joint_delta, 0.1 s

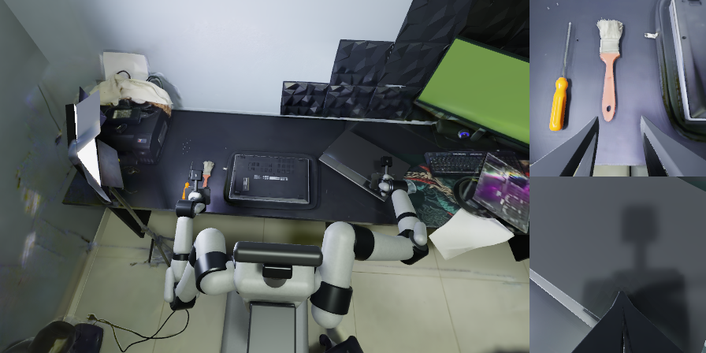R joints -24 61 -26 -79 63 31 -4, 530 -462 75, 64 -2 -77, -2 -100 1, 0. L joints 27 30 28 -145 39 71 3, 406 314 97, 70 0 -72, 1 -100 0, 40. Camera -170 23 1191, 52 2 -85, 6 -100 1

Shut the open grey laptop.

R501491495509485502488500 L500500500500500500500501
